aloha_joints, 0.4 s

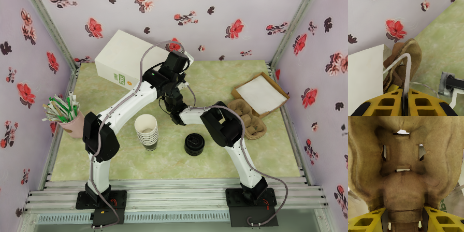R joints 42 134 85 55 26 95, 525 60 186, 96 27 7, 4 14 -99, 34. L joints -42 113 111 -35 -28 18, 468 3 281, 83 -10 -54, -43 -74 -52, 3. Camera -168 8 965, 51 0 -86, -2 -100 0
[-0.728, 1.977, 1.943, -0.616, -0.486, 0.321, 0.04, 0.726, 2.341, 1.475, 0.953, 0.452, 1.650, 0.37]

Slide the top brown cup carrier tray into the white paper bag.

[-0.729, 1.977, 1.941, -0.622, -0.524, 0.326, 0.00, 0.726, 2.341, 1.468, 0.956, 0.478, 1.661, 0.35]
